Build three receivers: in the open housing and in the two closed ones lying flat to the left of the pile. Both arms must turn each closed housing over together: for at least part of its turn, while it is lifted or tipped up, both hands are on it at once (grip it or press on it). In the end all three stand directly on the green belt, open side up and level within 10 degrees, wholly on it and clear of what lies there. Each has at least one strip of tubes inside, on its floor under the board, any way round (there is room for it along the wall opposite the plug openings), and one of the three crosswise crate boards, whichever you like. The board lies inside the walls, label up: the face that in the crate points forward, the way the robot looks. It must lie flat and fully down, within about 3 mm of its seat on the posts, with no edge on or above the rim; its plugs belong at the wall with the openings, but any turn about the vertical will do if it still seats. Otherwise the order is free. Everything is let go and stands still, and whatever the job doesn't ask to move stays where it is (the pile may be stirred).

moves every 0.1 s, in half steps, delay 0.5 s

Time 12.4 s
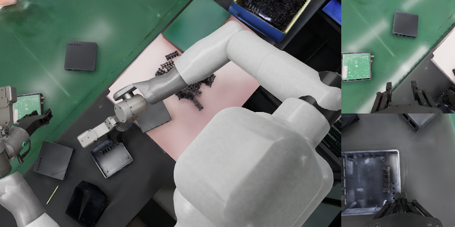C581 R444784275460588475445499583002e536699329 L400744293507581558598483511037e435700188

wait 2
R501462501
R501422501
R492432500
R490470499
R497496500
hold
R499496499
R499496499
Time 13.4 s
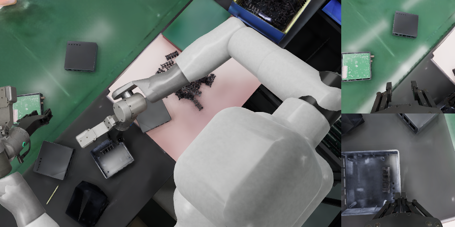C581 R444775275461589475445499583002e537697331 L400744293507581558598483511037e435700188

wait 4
R503464523500506500499
R509430545500514500499
R508438564500518503499
R511462563499518501499e536482532
R515480562499518499499e530480529
R512482568501518501499
R514486572501520501499
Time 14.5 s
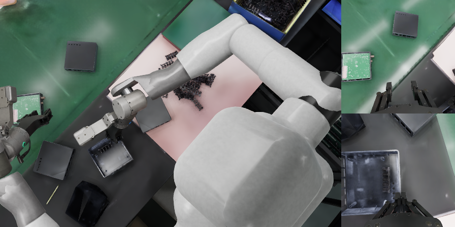C581 R445767281459588478450499587002e540695335 L400744293507581558598483511037e435700188

R515492568501520499499
R517496566500520500499e530480521
R518498568500522500499e530474524
R515500573503520500499
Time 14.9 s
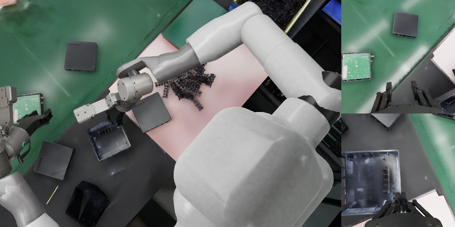C581 R447762293456588482461499592002e546693340 L400744293507581558598483511037e435700188

R515500568500520500499
R515502570500522500499
R515506568500520500499e523482514
R515510568500520500499e520478514
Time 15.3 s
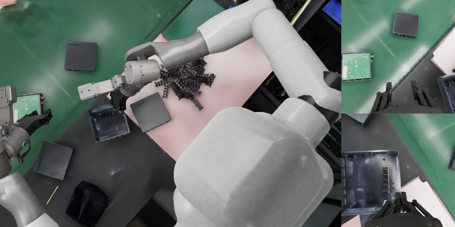C581 R451761307454588489475500597002e554691343 L400744293507581558598483511037e435700188

R518510576503520497499
R518510570501520499499
R515510570500520500499
R518516570500522500499
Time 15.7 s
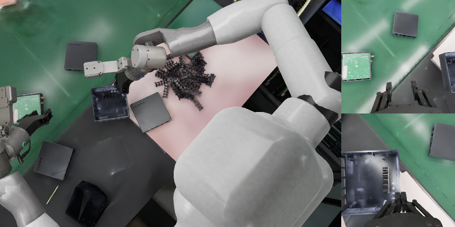C581 R454761321452588496491500600002e560688346 L400744293507581558598483511037e435700188

R517516569501520499499
R517520566500520497499
R517520569500522500499
R518520568500520500499
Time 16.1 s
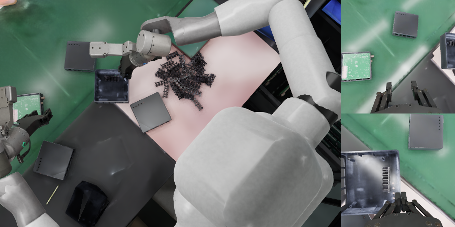C581 R456762334453588502503500600002e564686348 L400744293507581558598483511037e435700188

R518524565499520499499e506496503
R517528566500520500499
R517528566501518499499
R518534562501518499499
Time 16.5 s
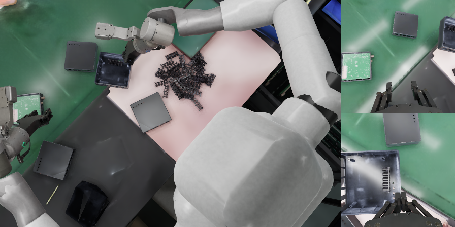C581 R459765348453588509518499598002e566686348 L400744293507581558598483511037e435700188

R515540559499518499499
R515542554499516499499
R512550545500514500499
R509562534500512500499
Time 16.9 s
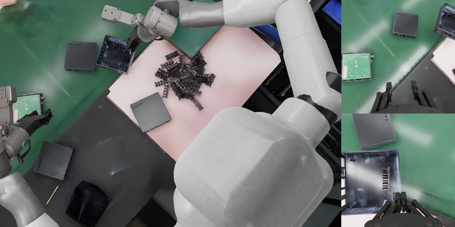C581 R462770361455588516532499595002e567687348 L400744293507581558598483511037e435700188

R510564527499508499499
R509558511
R506554503
R503548494
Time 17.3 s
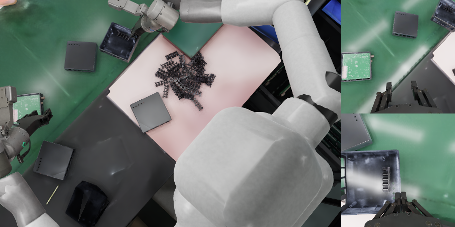C581 R464779374457588522544499590002e565689346 L400744293507581558598483511037e435700188

R504540496
R503530497
R503528497
R503518497501500499517
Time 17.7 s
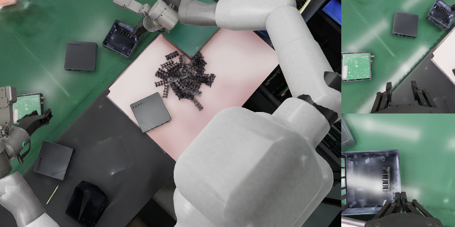C581 R465789377458588522546500589002e562692344 L400744293507581558598483511037e435700188

R503508497500500497517
R503504497499500499513
R501502499
hold
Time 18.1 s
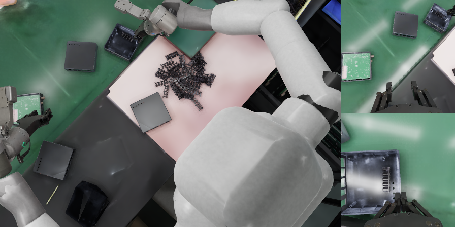C581 R465795376458588522546500589003e559695342 L400744293507581558598483511037e435700188

hold
hold
hold
hold
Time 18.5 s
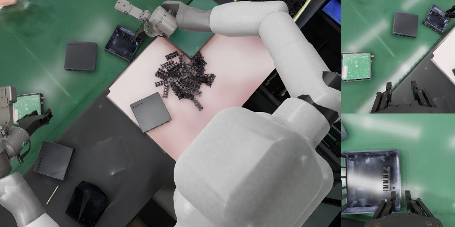C581 R465796376458588522546500589017e559695342 L400744293507581558598483511037e435700188

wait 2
R501470499
R503438497
R500416503
R501414501
R512426473490504499500
R523436447479508496500
R526458436482506496495
R529476439487504496495e535508495
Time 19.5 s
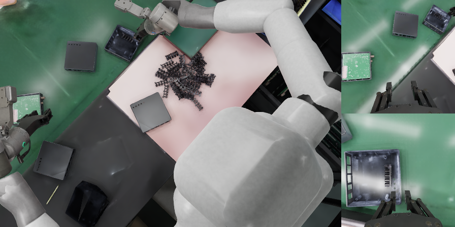C581 R467784375459589521546500589017e564691345 L400744293507581558598483511037e435700188

R527488440489504497500e531510494
R526490442490504499500
R530492440491504497500
R529492442491502497500
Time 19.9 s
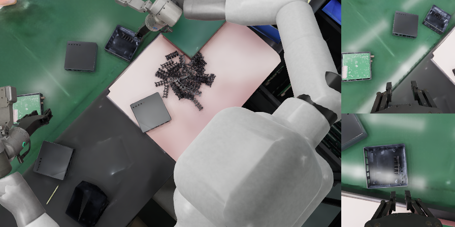C581 R470774367462591514551508586016e571688347 L400744293507581558598483511037e435700188

R529494442491502497495
R529494439491504497495
R526496442491502497500
R529498442491502497500
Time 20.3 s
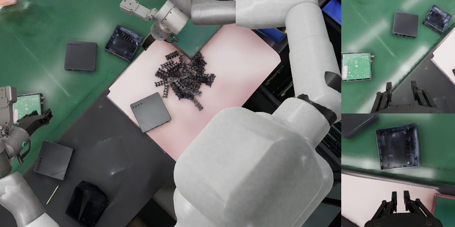C581 R476772354465593507553514584013e577689346 L400744293507581558598483511037e435700188

R532498439491504497500
R529498442493504499500
R530500440491502497493
R532500436490502496493
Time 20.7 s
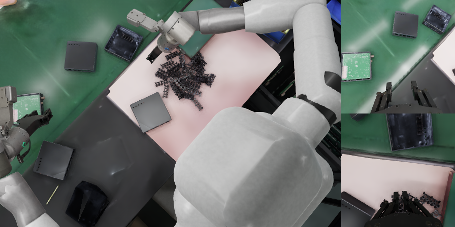C581 R482771342467594501555518582007e582689345 L400744293507581558598483511037e435700188

R530500440491504497500
R530502440491504497500
R530504443490504496500
R528502449490502496500
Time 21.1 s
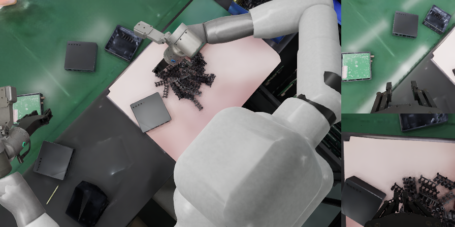C581 R487770330468595496557522579001e586689345 L400744293507581558598483511037e435700188

R521502464493502499500
R517502471491502497500
R515502473490504496500
R512502479491504497500
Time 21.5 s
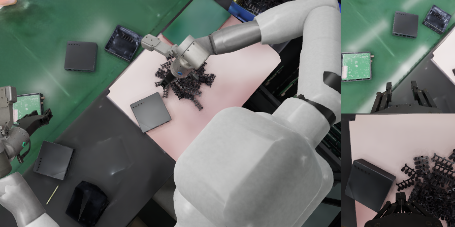C581 R493770316470595490560527575000e589689343 L400744293507581558598483511037e435700188

R510502484494502497500
R507500487496502499500
R505500489496502499500
R507500490
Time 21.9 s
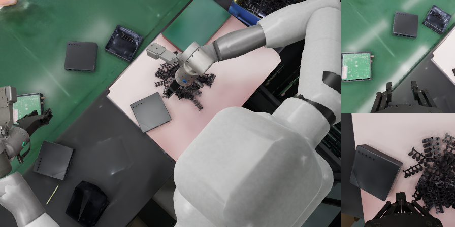C581 R496770310471594485562531572000e591690343 L400744293507581558598483511037e435700188

R506500491496502499500e508508491
R507500490e508510491
R507502490496502499500
R503500494
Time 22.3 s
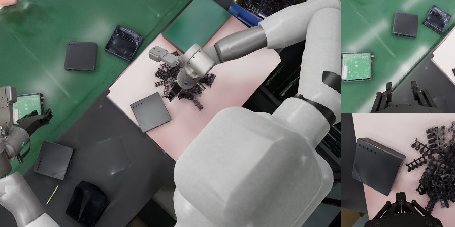C581 R498770307472594481563533570000e592690342 L400744293507581558598483511037e435700188

hold
hold
hold
L509504503499502499500e499500501
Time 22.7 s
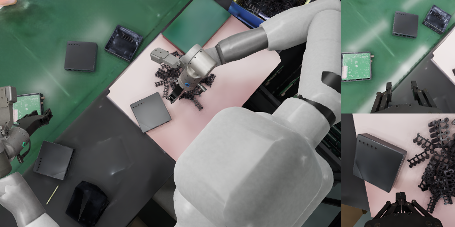C581 R499770305473594479564534569000e593691342 L400744293507581558598483511037e435700188

L530516512497508494500e497500511
L560530527496514487500e496498524
L588542538491522480500e494496538
L608548538487526479500e491492550
L617552535484528479500e490488557
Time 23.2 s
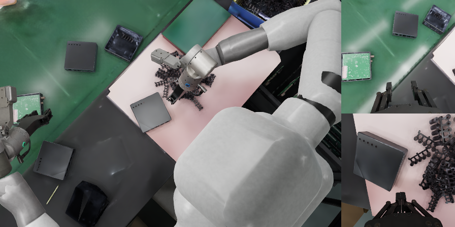C581 R499770305473594479564534568000e593691341 L401745293507582557598483511037e435700189

L622554524480532478500e490484562
L615552511477532481500e491480567
L602548501476530485500e491474567
L585544490473526488500e493470565
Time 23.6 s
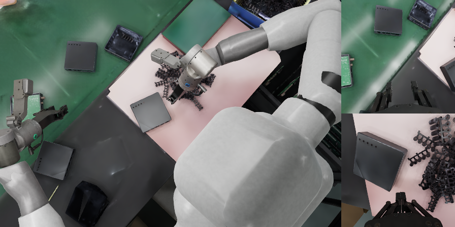C581 R499770305473594479564534568000e593691341 L420754300528583548595470497037e434698197

L563538481474524492500e495468562
L543530475476520496500e497468555
L525524474476516499500e499470550
L512518479479512502500e501472542
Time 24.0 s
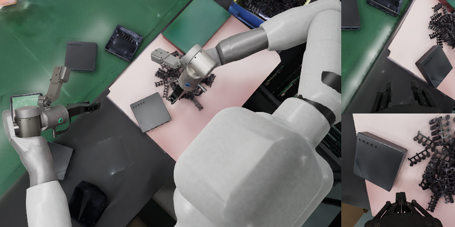C581 R499770305473594479564534568000e593691341 L441763301546584529589456485037e432695208

L504512484486508503500e499478530
L500506489493504502500e499486516
L500502494e500494506
hold
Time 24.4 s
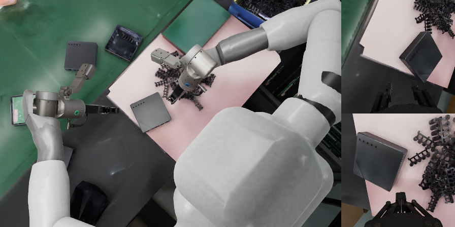C581 R499770305473594479564534568000e593691341 L451770296553585505584449481037e431689219

hold
hold
hold
R496530501 L501500501500502500463
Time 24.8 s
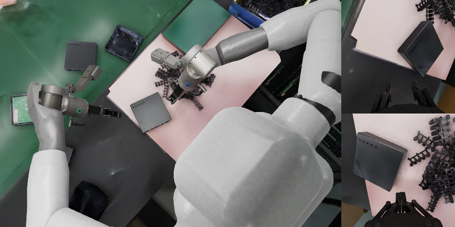C581 R499770305473594479564534568000e593691341 L451771294552585500584448482037e431686223

R492560503500498500500 L501500501500502500463
R496570496 L501500501500500500476
R498564493 L500500500500500500495e494480506
R490542487 Le494476509
R483524483 L491502497
